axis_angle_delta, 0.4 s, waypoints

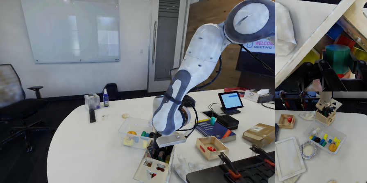R 345 323 82, -17 2 -98, -2 100 2, 40. Camera -149 614 669, 89 -29 -34, -30 -95 2

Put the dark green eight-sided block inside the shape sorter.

position: 0.1 0.2 -0.3; rotation: 0.68 -0.70 -0.22 0.9; gripper: 0.0
